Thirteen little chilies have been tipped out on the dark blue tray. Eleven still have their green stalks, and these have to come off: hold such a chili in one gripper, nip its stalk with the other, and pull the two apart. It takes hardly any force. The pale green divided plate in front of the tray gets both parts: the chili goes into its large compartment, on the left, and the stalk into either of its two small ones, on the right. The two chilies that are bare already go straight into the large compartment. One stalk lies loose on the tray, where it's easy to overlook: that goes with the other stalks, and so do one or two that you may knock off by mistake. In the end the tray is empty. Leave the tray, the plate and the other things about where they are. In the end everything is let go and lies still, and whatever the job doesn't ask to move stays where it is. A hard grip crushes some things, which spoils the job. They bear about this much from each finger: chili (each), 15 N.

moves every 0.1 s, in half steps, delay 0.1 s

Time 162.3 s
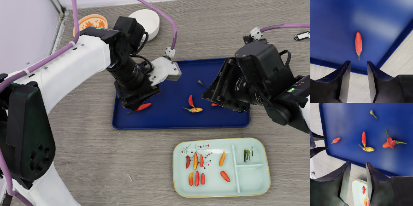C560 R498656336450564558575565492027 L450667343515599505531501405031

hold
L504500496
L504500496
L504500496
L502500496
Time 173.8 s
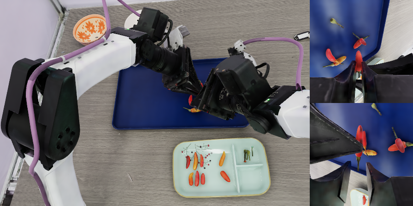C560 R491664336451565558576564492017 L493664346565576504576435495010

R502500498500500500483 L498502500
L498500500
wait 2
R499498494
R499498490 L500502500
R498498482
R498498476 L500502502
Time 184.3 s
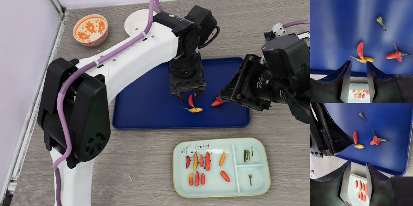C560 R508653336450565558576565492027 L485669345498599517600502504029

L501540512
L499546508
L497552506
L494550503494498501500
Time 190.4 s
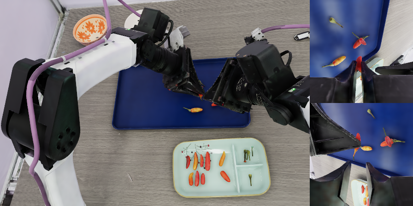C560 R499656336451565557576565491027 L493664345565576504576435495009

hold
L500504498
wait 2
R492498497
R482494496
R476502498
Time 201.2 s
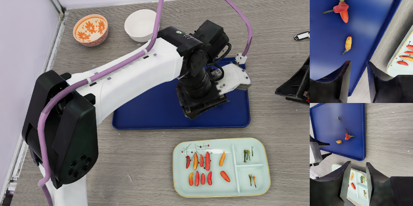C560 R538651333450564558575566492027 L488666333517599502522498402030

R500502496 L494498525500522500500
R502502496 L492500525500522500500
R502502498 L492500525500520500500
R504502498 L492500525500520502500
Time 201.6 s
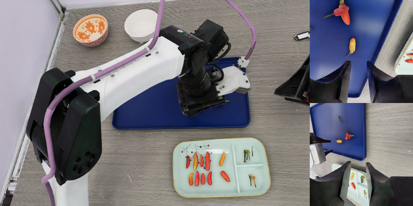C560 R538651332450564558575566492027 L488668335516599501512499401030

R504502498 L494496521500516500500
R504502498 L496492518500512500500
R504504498 L493490513498506500500
R504504498 L495488513
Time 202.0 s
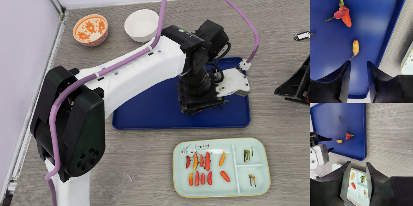C560 R538650332450564558575566493027 L488669336516599501506500400030

R504506498 L493490511
R504506498 L493490509
R502506498 L493492507
R502506498 L496494502
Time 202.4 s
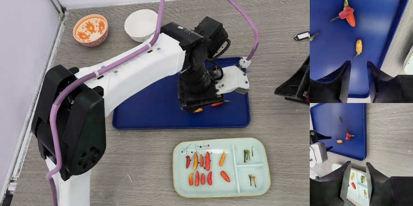C560 R538650332450564558575566493027 L487668338516599501506500400030

R502506498
R502506498 L502500496
R502504498 L502502496
R502504498 L504502496
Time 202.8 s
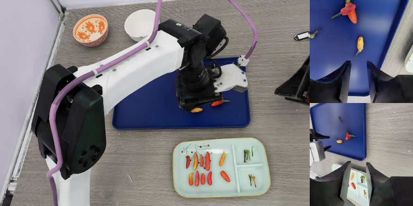C560 R538651332450564558575565492027 L487667338515599501506500400030

R502504498 L504502498
hold
hold
hold
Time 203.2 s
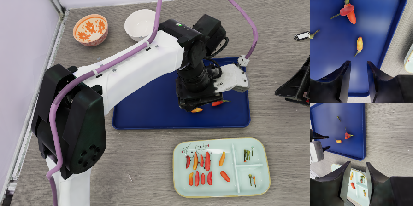C560 R538651332450564558575565492027 L487667338516599500505499400030

hold
L510514497500504500500
L516524496500506500500
L522532496500508500500
L522530500502508498500
L522528500504508498500
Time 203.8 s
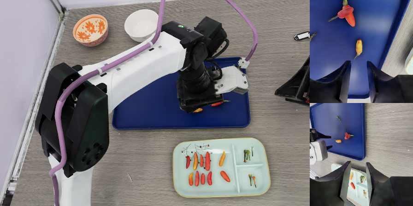C560 R538651332450564558575565492027 L487671338515599498505498400030

L518524498504506498500
L514526497504506498500
L510530495
L507532493
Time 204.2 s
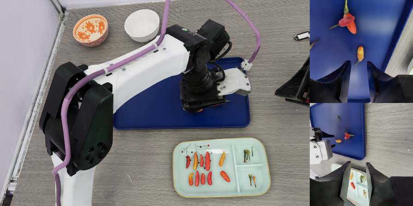C560 R538651332450565558575565492027 L489673338516599499503499400030

L508530495
L508524495
L508518495
L508512495
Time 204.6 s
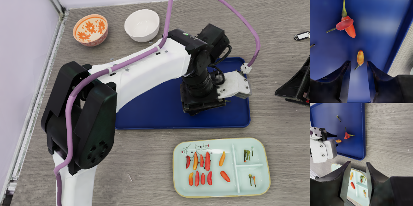C560 R538651332450565558575565492027 L489675338516599499503499400030

L507512493
L505512493
L505512493
L505510493
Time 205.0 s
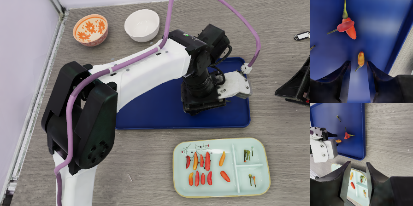C560 R538651332450565558575565492027 L489676338516599500503499400030

L504506496
hold
hold
hold
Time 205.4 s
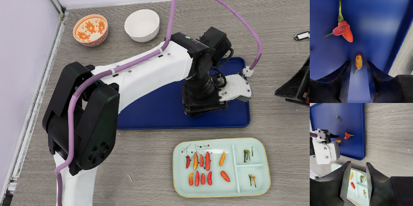C560 R538651332450565558575565492027 L489676338516599500502499400030

L500500500500500500478
L500500500500500500478
L500500500500500500484
L498500504
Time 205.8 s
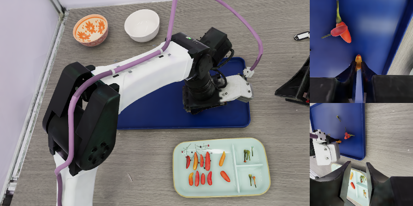C560 R538651332450565558575565492027 L490676337516599499501499400009

L498500504
L498500504
L498492504
L500486504
L501478506493486495500
L501472506487470491500
L503466506483458486500
L501462508476448482500
L499460506474442482500
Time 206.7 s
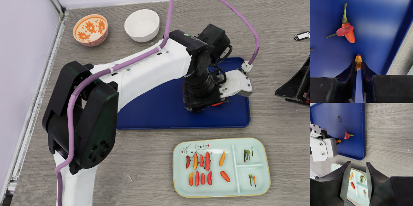C560 R538651332450565558575565492027 L490675338520598498510496401009

L500458502472442481500
L504458500472442481500
L504456498470442481500
L506454499470442481500
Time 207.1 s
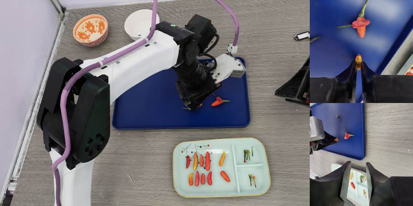C560 R538651332450565558575565492027 L489673339530595493536482408009

L506450503472440479500
L509448505472440479500
L509446507474440478500
R476502502 L511444511476442476500
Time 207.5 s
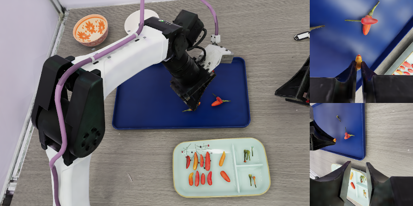C560 R538651332450565558575565492027 L489671339538592489556468424009

R452504505 L513442513478442476500
R425508509 L513444513480444476500
R411510517 L515444515480444476500
R430508525500508502500 L515446515486456479500
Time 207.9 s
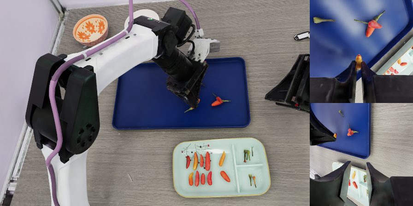C560 R529653330449566555576564494027 L489670340547588489570456444009

R431502533504510502500 L516448519486456479500
R425494539506512503500 L516452521486456479500
R431490539508510503500 L514454517488460479500
R427494535506510503500 L512454521488458479500
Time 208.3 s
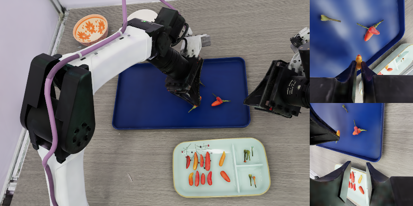C560 R518655330449568553577563493027 L491670341553585492577448462009

R433494535506512503500 L514452523490460479500
R433494535508510503500 L514452525492462481500
R449492531507508505500 L512452523496470482500
R459492530507510505500 L510454521496474484500
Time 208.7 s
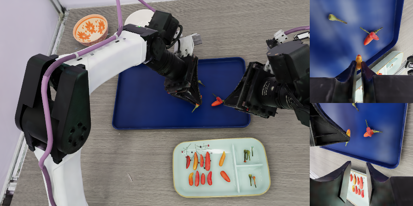C560 R508657331449568554577563493027 L492670342558582495579443477009

R465490532506510503500 L510454519498476484500
R459490528506508503500 L508454519499478486500
R458492524506506503500 L506454518499480486500
R466494523506506503500 L506454520501482486500
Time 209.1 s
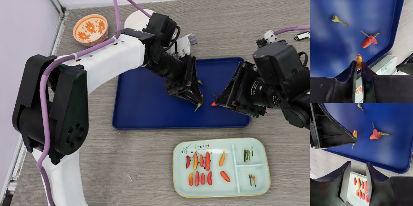C560 R504657333450567554577563492027 L493670342560580497579440486009

R472494523506508503500 L504454518501484488500
R472494525506506503500 L504456516501484488500
R470492525507506505500 L504454518501484488500
R470490525507506505500 L504456516501486488500
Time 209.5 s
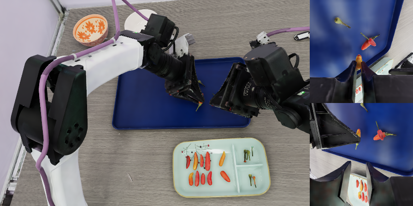C560 R502657333451568555577563492027 L493670343561579499579439491009

R476490522507506505500 L504454516503488490500
R480490520506506503500 L504454516503492490500
R484490520506506503500 L501454514505492491500
R486490519506506503500 L501454514505494491500
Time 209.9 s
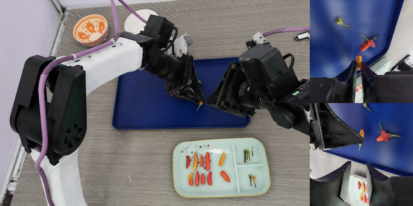C560 R500657333451567555577563492027 L493670343562578500578438494009

R488492519504504504500 L501458512505494491500
R488492519504504504500 L501472508503498494500
R490492517504504504500 L502490504
R493494511 L502504500
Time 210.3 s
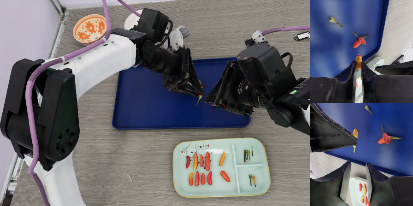C560 R499657335451566557576564492027 L493664345565576504576435494009

R496496504 L500506500
L500506500
L500506500
L500506500
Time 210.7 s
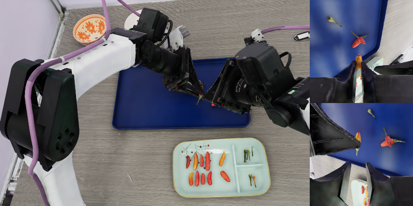C560 R499656336451565558576565492027 L493664345566575503576435494009

L500506502
L500506500
L500506502
L500506502
L500504502
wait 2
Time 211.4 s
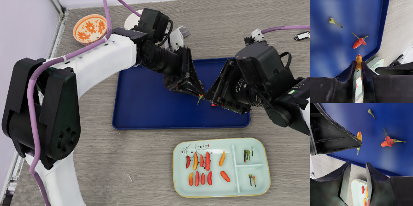C560 R499656336451565558576565492027 L493664345565576503576435494009

hold
hold
hold
hold
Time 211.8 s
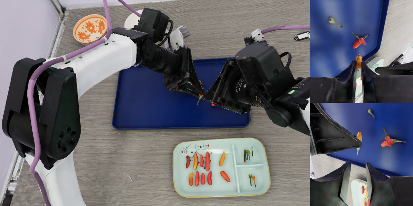C560 R499656336451565558576565492027 L493664345565576503576435495009

hold
R490510501
R480520502
R472526503
R468528503
R471522509
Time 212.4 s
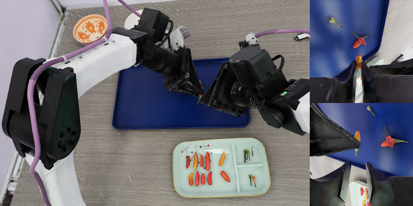C560 R496661335451567556577563491027 L493664345565576503576435495009

R473514515504504504500
R477508516504504504500
R485502513504504504500
R487500511504504504500
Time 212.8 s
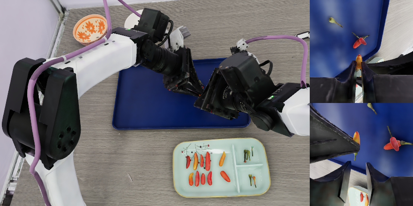C560 R493664336451567556577563491027 L493664345565576503576435495009

R489502511504502504500
R487506511
R485508510
R487506509
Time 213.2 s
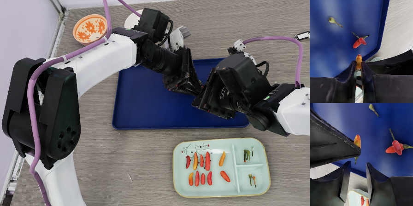C560 R491666337451567556577563492027 L493664345565576503576435494009

R489500507
R493496507
R497494506
R497494506
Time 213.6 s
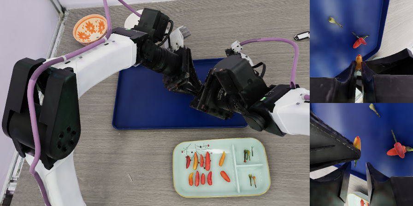C560 R490667337451566556577564492027 L493664345565576503576435494009

R496494504
R498496504
R498498502
hold
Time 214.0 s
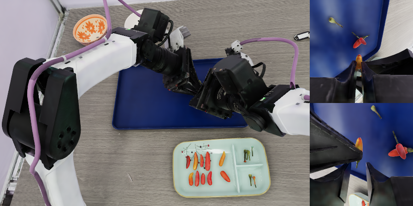C560 R490666338451565557576564492027 L493664345565576503576435494009

hold
hold
hold
R500500498500500500472
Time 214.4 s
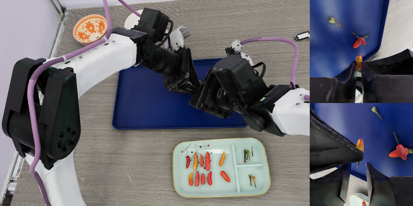C560 R490666338451565558576565492027 L493664345565576503576435494009

R500500498500500500472
R500500498500500500483
hold
hold
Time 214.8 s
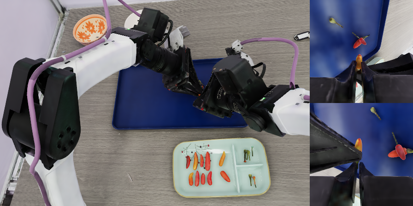C560 R490666338451565558576564492004 L493664345565576503576435494009

hold
R497498494
R495500488
R494500482
R492502477 L502500500
R491498469 L502496502
R488492463 L504490504
R514482460 L500482482
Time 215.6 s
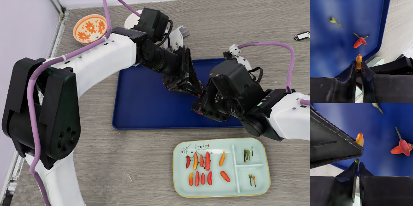C560 R488667335451565558576564492004 L493664345565576503576435494009

R542468462 L496480456
R568458457499504494497 L497484426501498510500
R576454450497502486497 L501484403504496520500
R576466450492500481497 L511482410508496523500
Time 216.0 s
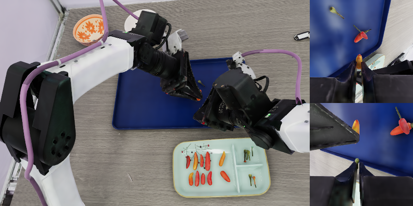C560 R491662328449564557576565494004 L492663338562578502578438494009

R584492438485498473497 L516490412508496525500
R591516423481498466497 L506502415509492529500
R589528419480498464497 L498512418505490532500
R586530411480496464497 L496514414505488534500
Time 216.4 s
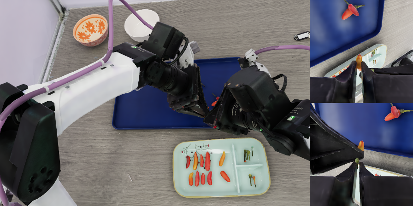C560 R498657320453570554580560492004 L496661325553584505584447489009

R583528407482496464497 L495512412507488533500
R575528408482494464497 L490516415505486534500
R575530404482494464497 L486530417505486536500
R577532404482496462497 L482544423508484537500
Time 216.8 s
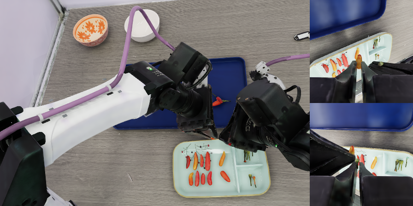C560 R505657309459577549586551492004 L499661312543590509590458487009

R577536408482496462497 L477552432507484535500
R572546411482498462497 L473556454505486528500
R565552421483500466497 L474550480504486518500
R561558430483500468497 L476546498503488512500
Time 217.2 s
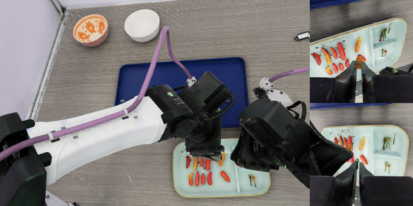C560 R510660298466583544591541494004 L499667302531594511595470488009

R556552440485502469497 L482544504505490508500
R548536459490504477497 L486536503503492506500
R542534474494506480497 L488530503503492506500
R540538482494506484497 L488524501503494506500
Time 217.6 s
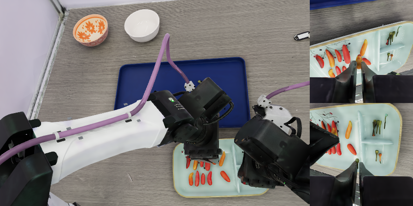C560 R512665292471587539594534494004 L498670303530595512595471489009

R539540486495506486497 L486522501503494506500
R533538491497504488497 L486522499503494506500
R526534495497504490497 L486522499501494506500
R524534498499504490497 L486520497501494506500
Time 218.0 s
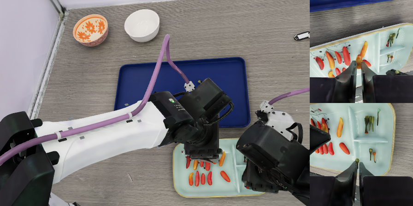C560 R514668291473588539594532493004 L497671303529595513596472490009

R524538496497504490497 L492512501
R526534495497504490497 L498504500
R526528495497504490497
R524522496497504490497
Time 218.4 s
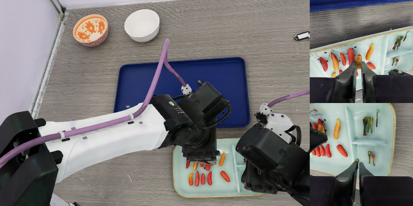C560 R514670291473588539594532493004 L496673303527595514596474492009

R526520495497504490497
R527520493497504488497
R525518493497504488497
R520512496497502492497
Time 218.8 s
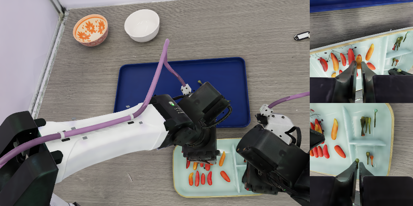C560 R515672291475588539595531492004 L496673303527595514596474492009

R516508496497502494497
R514506495497502494497
R510502495
R504500498
